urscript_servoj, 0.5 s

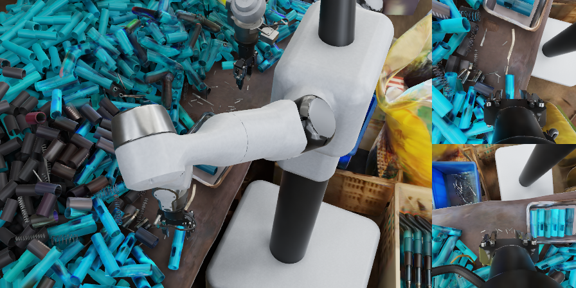R joints -116 -29 60 131 -18 17 -56, 275 -237 125, 0 -1 -100, 12 99 -1, 49. L joints 108 39 -28 -129 -65 29 4, 240 304 57, 1 -2 -100, -95 -30 0, 50. Camera -105 830 1217, 26 -57 -78, -91 -41 0
servoj([-2.0231, -0.4991, 1.0549, 2.2857, -0.3159, 0.3024, -0.9809]) # right
rq_move(113) # right
servoj([1.8799, 0.6756, -0.4916, -2.2584, -1.1316, 0.5071, 0.0745]) # left
rq_move(109) # left

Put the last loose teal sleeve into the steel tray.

rq_move(109) # right
servoj([1.8929, 0.7186, -0.4791, -2.2451, -1.1489, 0.4667, 0.0711]) # left
rq_move(110) # left
